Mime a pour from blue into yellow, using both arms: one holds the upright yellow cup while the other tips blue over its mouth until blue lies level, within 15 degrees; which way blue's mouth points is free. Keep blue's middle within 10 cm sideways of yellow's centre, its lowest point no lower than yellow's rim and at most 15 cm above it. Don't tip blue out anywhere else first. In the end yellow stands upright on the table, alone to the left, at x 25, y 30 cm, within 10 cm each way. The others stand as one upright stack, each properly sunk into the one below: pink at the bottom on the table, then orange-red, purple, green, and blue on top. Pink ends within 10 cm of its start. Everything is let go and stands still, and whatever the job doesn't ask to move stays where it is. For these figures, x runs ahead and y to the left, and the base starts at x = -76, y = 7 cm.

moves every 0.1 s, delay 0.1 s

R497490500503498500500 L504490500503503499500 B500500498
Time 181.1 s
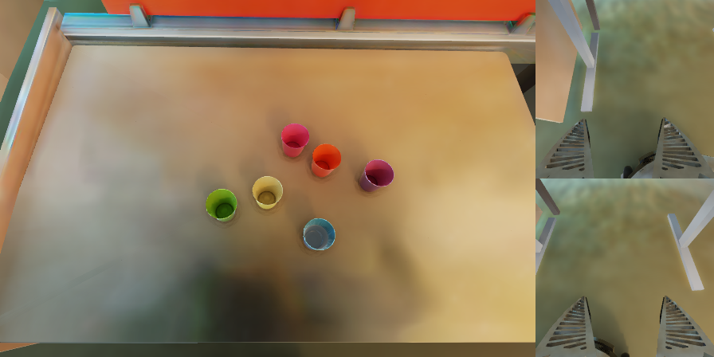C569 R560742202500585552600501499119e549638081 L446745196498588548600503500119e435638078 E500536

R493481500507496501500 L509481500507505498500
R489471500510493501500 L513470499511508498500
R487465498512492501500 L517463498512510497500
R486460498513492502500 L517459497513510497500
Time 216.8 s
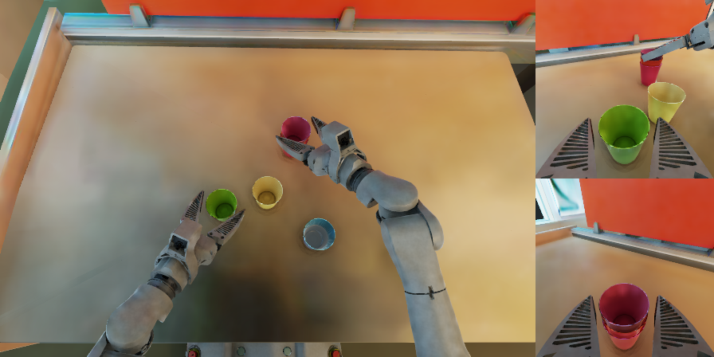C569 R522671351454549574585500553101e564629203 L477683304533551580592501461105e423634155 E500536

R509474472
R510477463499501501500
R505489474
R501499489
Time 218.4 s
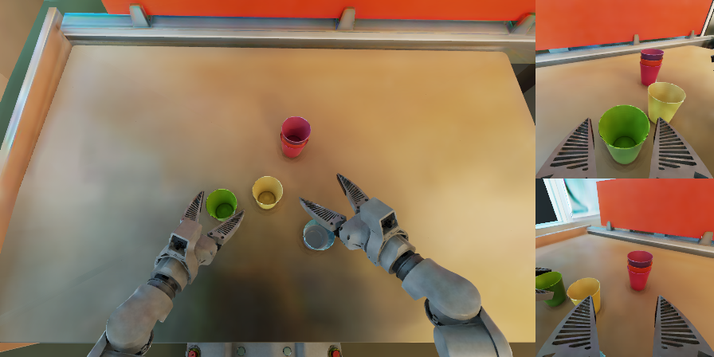C569 R537670302450548573583501556102e577637159 L477683304533551580592501461105e423634155 E500536

R500504437499494498500e514487445
R498501451499495499500e511487458
R497500469499497499500e507491474
R498500486e503496488
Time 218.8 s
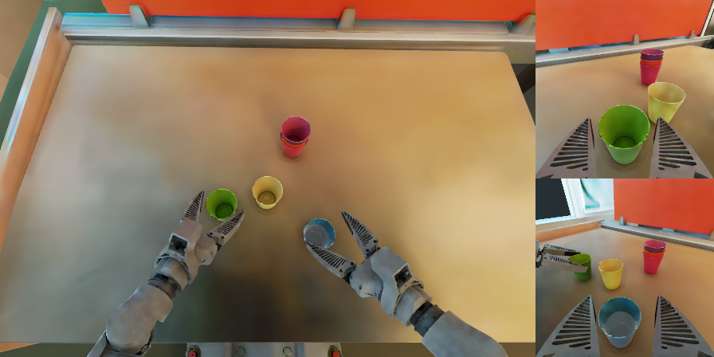C569 R537671284447550569580500561102e581634142 L477683304533551580592501461105e423634155 E500536

R500499496
hold
hold
hold
L500500500500500500464
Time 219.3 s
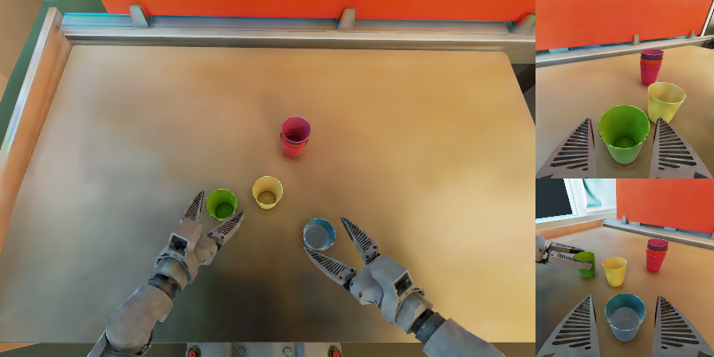C569 R537671282447550569579500561102e582633140 L477683304533551580592501461105e423634155 E500536

L500499500500500500464
L500499500500500500484
L500499500500500500486
L500487500500500500486
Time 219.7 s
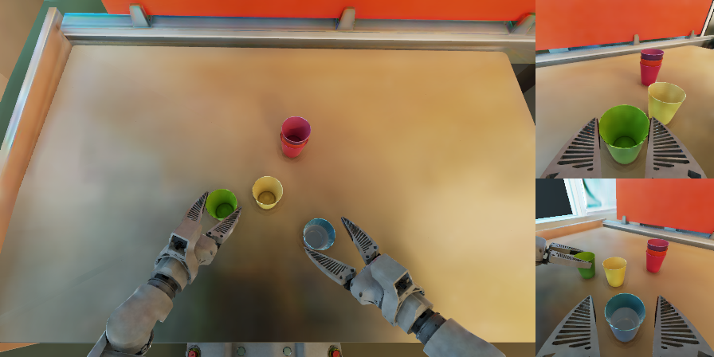C569 R537671282447550569579500561102e582633140 L477683304533551580592501461084e423634155 E500536

L500474500500500500486
L503461504
L508454506
L519458518500502499490
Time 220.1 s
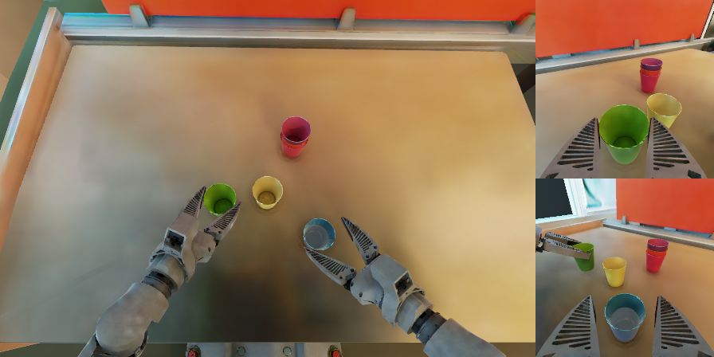C569 R537671282447550569579500561102e582633140 L477672304533551580592501461084e423635159 E500536

L529466528
L531468533500502499490
L530469534
L530468534501502500490
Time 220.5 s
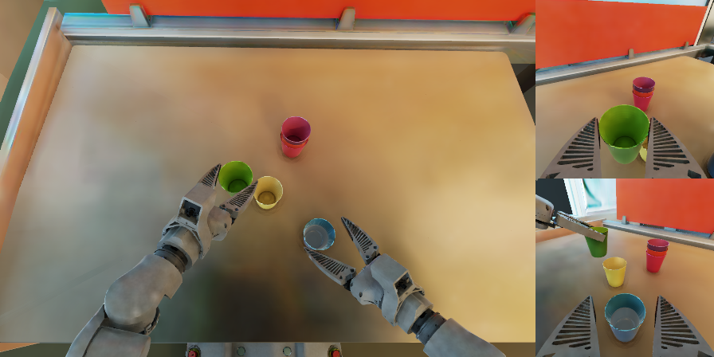C569 R537671282447550569579500561102e582633140 L490657316535551578591500459084e428635178 E500536

L530468534
L524472530500501500490
L522476526500502500490
L512486515
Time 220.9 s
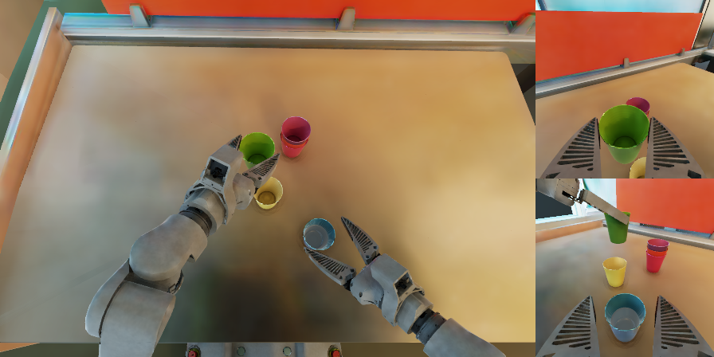C569 R537671282447550569579500561102e582633140 L500648327537551577590500456084e434632193 E500536

L503495505
hold
L500502499
L500502499
L500502499
hold
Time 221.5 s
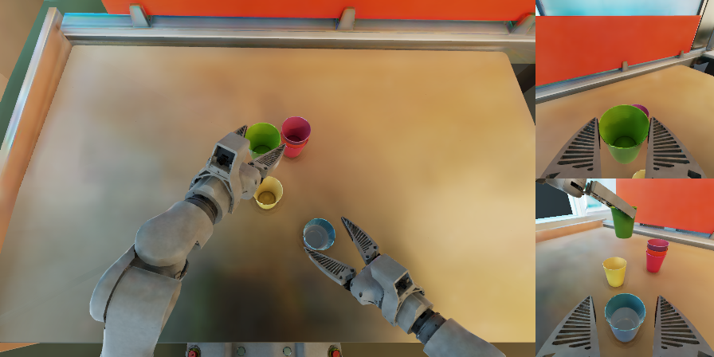C569 R537671282447550569579500561102e582633140 L502645329538551577590501456084e435631198 E500536

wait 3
L503500503e502499503
L511501513e506496511
L521501525500502499490e510491521
L531498533501504499490e513486529
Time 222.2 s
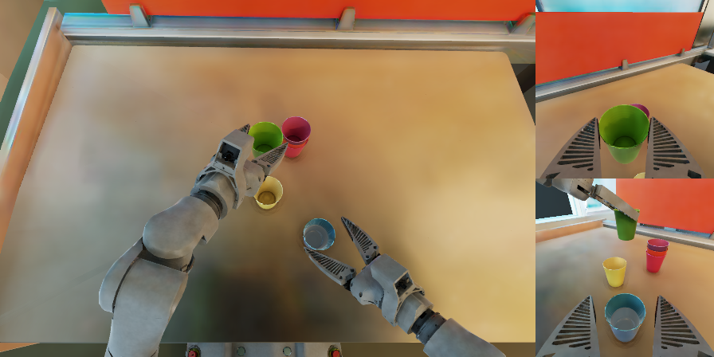C569 R537671282447550569579500561102e582633140 L505647333538552577589500455084e437629201 E500536

L535496536501504500490e515482533
L535494536502504500490e516479534
L531492533502503500490e514479530
L525493526502503501490e512481524
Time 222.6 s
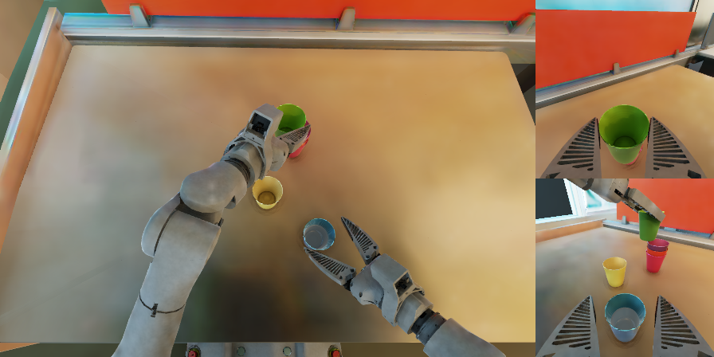C569 R537671282447550569579500561102e582633140 L518648346542552574587501450084e442623213 E500536

L517493516e508487516
L507494507e503494507
L502496503
L502497501
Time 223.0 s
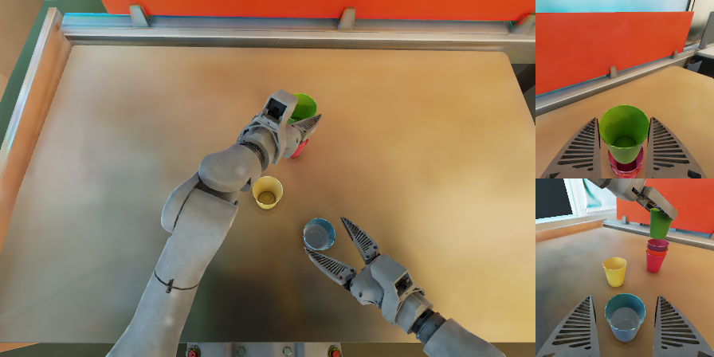C569 R537671282447550569579500561102e582633140 L523647351543551574586502449084e445618218 E500536

L501498501
L502498500
L502497500
L501498500
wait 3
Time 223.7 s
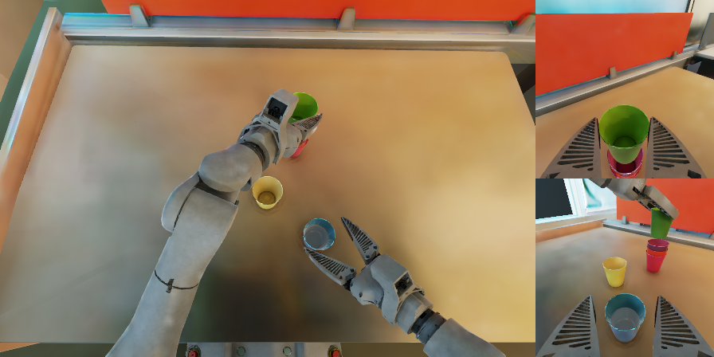C569 R537671282447550569579500561102e582633140 L524646351543551574586502448084e445618219 E500536

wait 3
L500506500
L500512501
L499518500
L499519500
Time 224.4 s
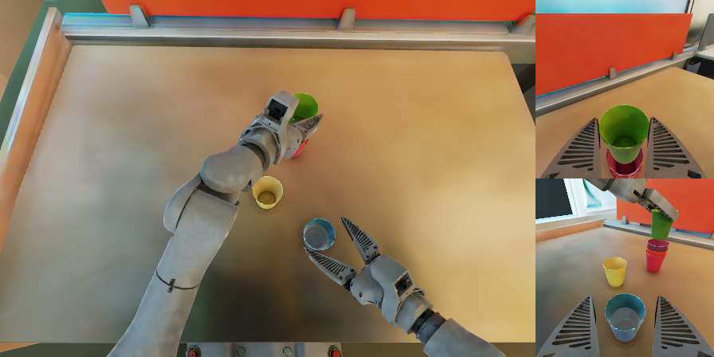C569 R537671282447550569579500561102e582633140 L524648351544550575586502448084e445619218 E500536

L499518500
L499517500
L498516500
L498513500
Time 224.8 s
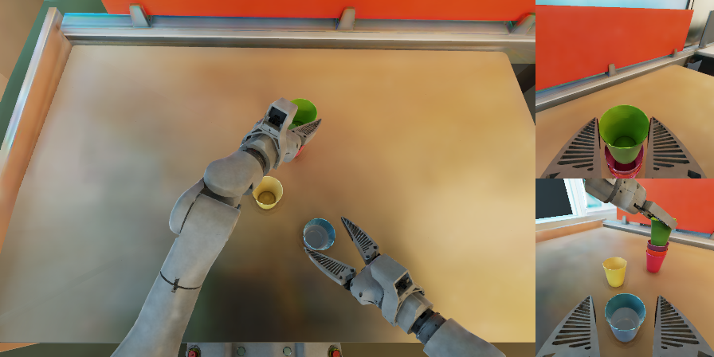C569 R537671282447550569579500561102e582633140 L525655352544550574585502448084e445620217 E500536

L498512500
L498512500
L498512499
L498512499
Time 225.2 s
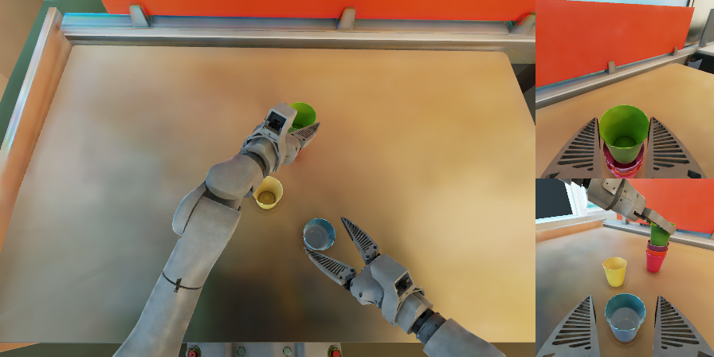C569 R537671282447550569579500561102e582633140 L525658352544550574585502448084e445620216 E500536

L497511499
L497510500
L497509500
L498509500
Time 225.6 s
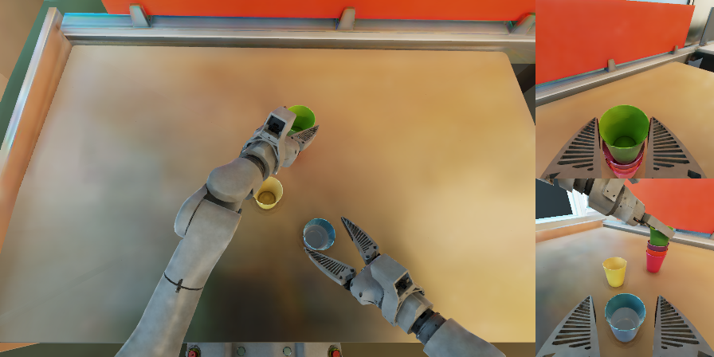C569 R537671282447550569579500561102e582633140 L525660352544550574586502448084e445621216 E500536

L498509500
L498508499
L498507499
L498507500
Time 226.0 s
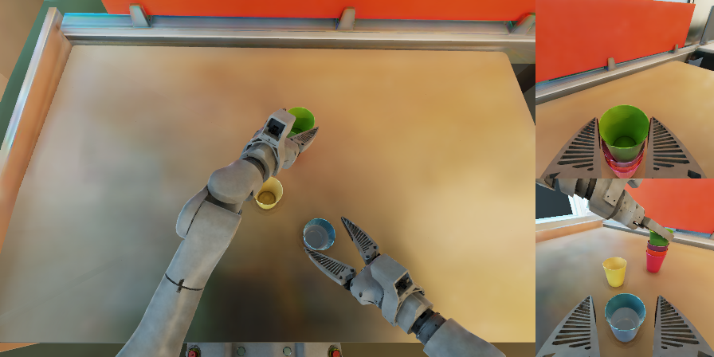C569 R537671282447550569579500561102e582633140 L525662352544550574586502448084e445621215 E500536

L497506500
L498505500
L498506500
L498506500
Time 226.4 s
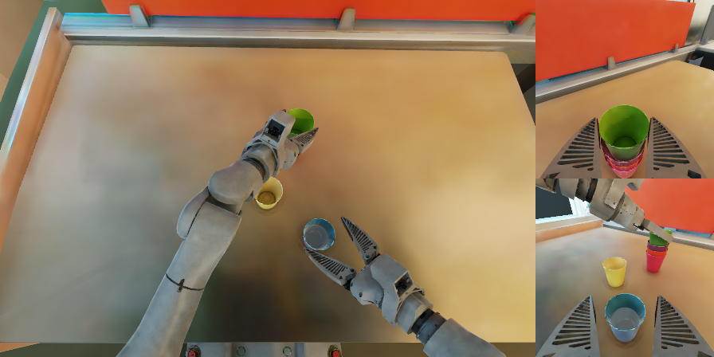C569 R537671282447550569579500561102e582633140 L525664352544550574586502448084e445621215 E500536

L498505499
L498505499
L498506500
L497506500
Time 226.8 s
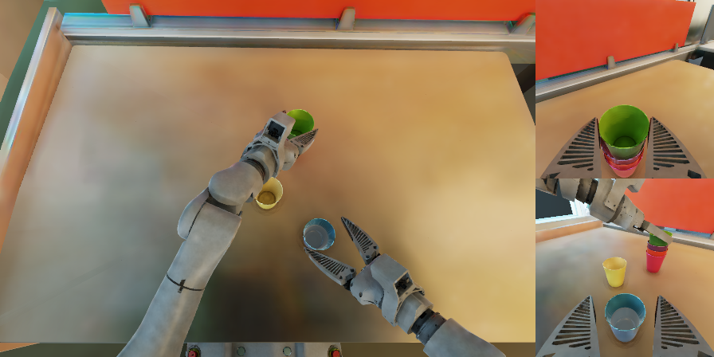C569 R537671282447550569579500561102e582633140 L525665352544550574586501448084e445621215 E500536

L498505500
L498505500
L498506500
L498505500
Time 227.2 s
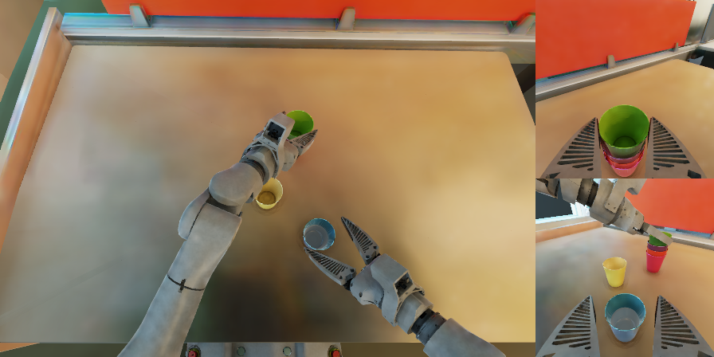C569 R537671282447550569579500561102e582633140 L525666352544550574586501448084e445621215 E500536

L498504500
L498503500
L498503500
L498502500
L498502500
L499502499
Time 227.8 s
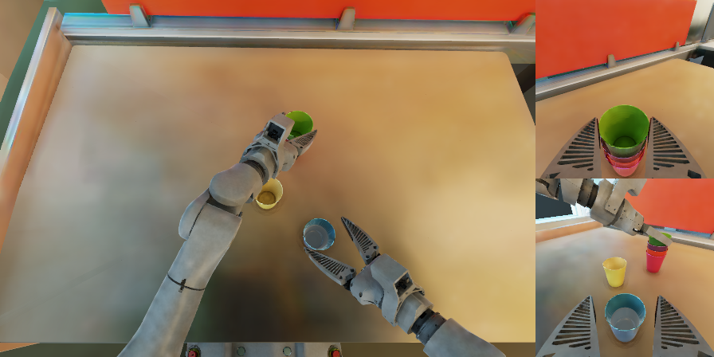C569 R537671282447550569579500561102e582633140 L525666352544551574586502448084e445621215 E500536

L499502499
hold
hold
hold
L500500500500500500521
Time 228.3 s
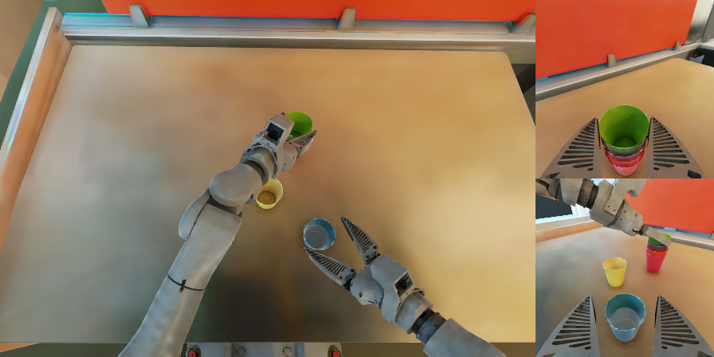C569 R537671282447550569579500561102e582633140 L524667352544551574586502448084e445621215 E500536

L500499500500500500521
L496487493500501500515
L492475485500503500500
L485473476500504499500
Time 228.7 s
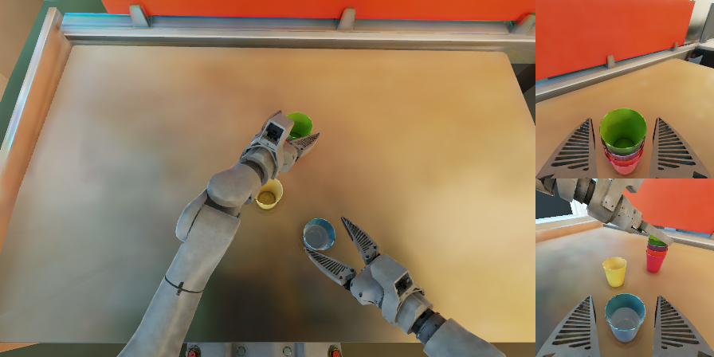C569 R537671282447550569579500561102e582633140 L524663350545551574585502447102e443622214 E500536

L481476469500505499500
L487489479499504500500
L495498492
L500500498
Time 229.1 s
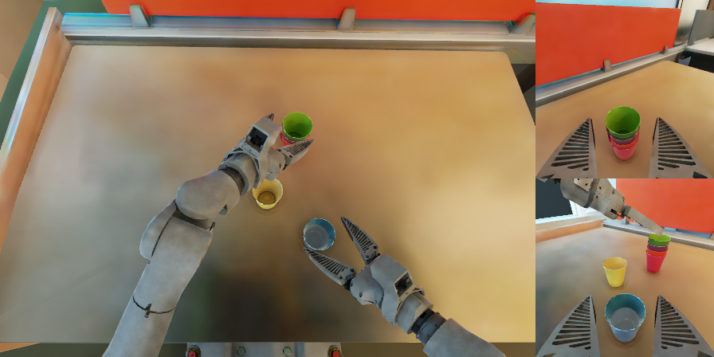C569 R537671282447550569579500561102e582633140 L518656341548551571582502443103e436624209 E500536

L501498499
L501498499
L501498499
hold
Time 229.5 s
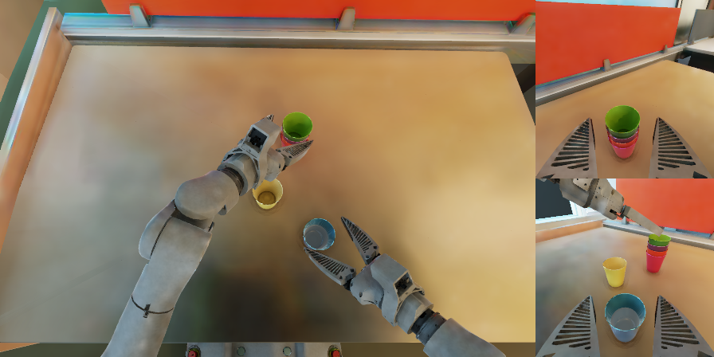C569 R537671282447550569579500561102e582633140 L518656341549551571582502442103e435624209 E500536

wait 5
L495506494500502499500e492503493
L481520476500507498500e472507476
L467535451500513499500e450508458
L461541430500518501500e440502448
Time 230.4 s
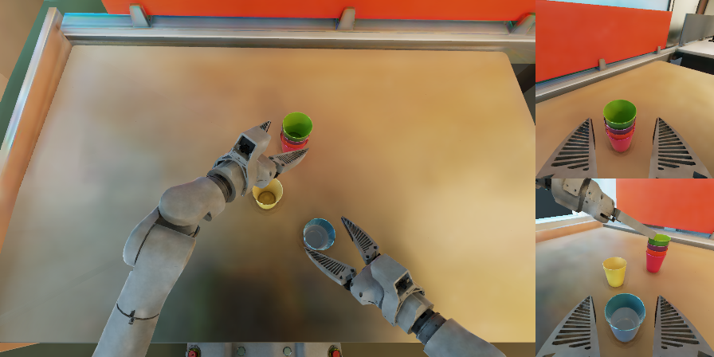C569 R537671282447550569579500561102e582633140 L515659334556549567577500436103e429625204 E500536

L466536424499519502500e444495450
L478525442499513503500e462492465
L490513473500506502500e483496484
L497505492
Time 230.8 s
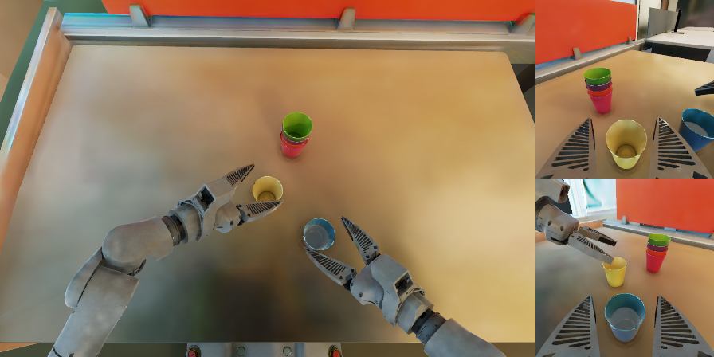C569 R537671282447550569579500561102e582633140 L504670310568551553562500421103e411624189 E500536

L499502499
L499502499
hold
hold
hold
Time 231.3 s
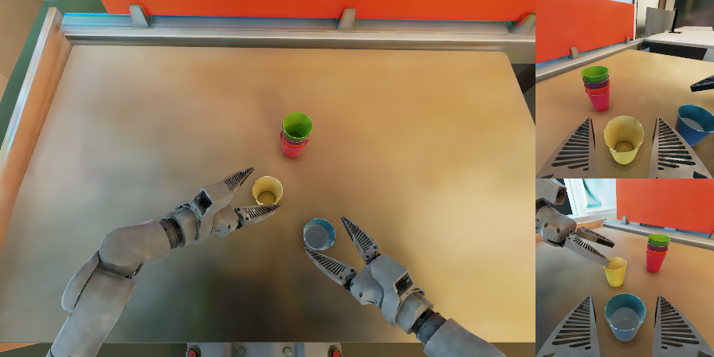C569 R537671282447550569579500561102e582633140 L504671309568551553561500421103e410624187 E500536

hold
R499505501 L501506501
R498509502 L502510502
R497511503 L503510502
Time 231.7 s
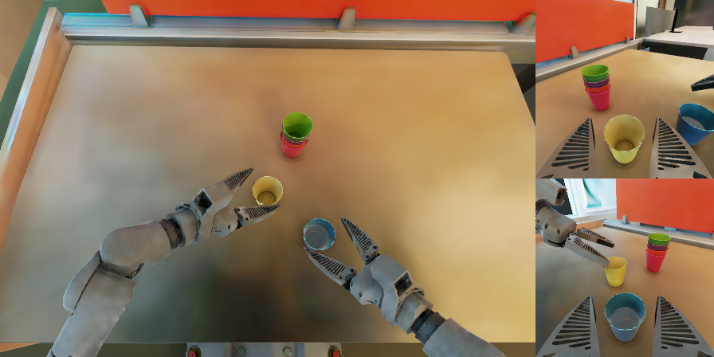C569 R536672282447550568579500561102e582633140 L504672309568551553561500421103e410624187 E500536

R499509504 L503508503
R499508504 L503507503
R499507504501500500500 L503506503
R499505503 L503504503
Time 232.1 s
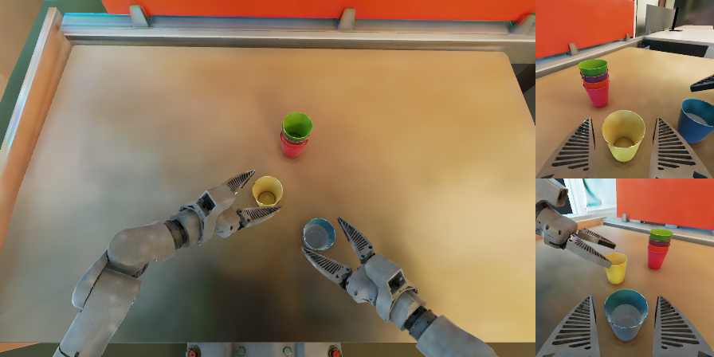C569 R536676283447550568579500561102e581633140 L504676310568551552561500421103e411625188 E500536

R499505502 L503503503
R499506503 L502504503
R499506503 L502504503
R499504503 L503503502
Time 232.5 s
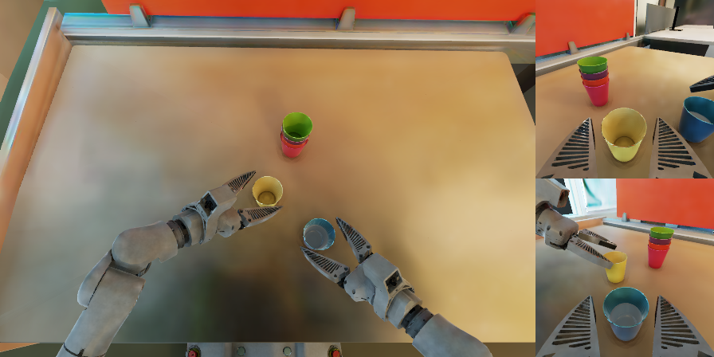C569 R535678283447550568579500561102e581634140 L505679310568551552561500421103e412625188 E500536

R499504502 L503502502
R499504502 L502502502
R499503502 L502502502
R499503503 L502502502
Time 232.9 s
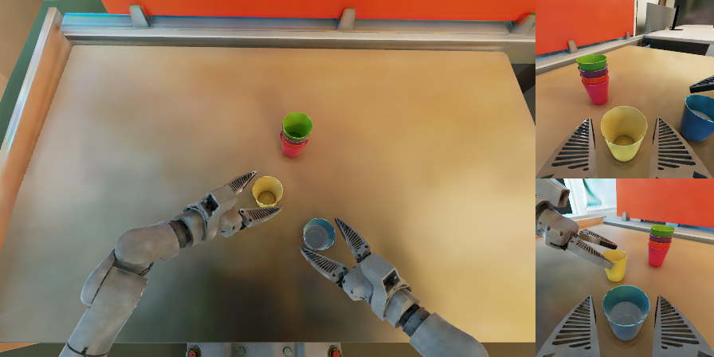C569 R535680283447550568579500561102e580634141 L505680310568551552561500421103e412625189 E500536

R499503502 L502501502
R500502502 L502501502
R499502502 L503501502
R499503502 L502501502
